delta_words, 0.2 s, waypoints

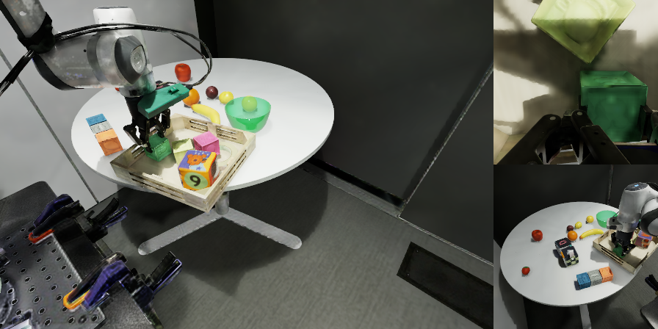R -272 437 581, 0 100 0, -56 0 -83, 48. Camera 480, -1 67 75, 100 2 0

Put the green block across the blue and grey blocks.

R left 1 up 15 near 2 tipaway 0 close 40
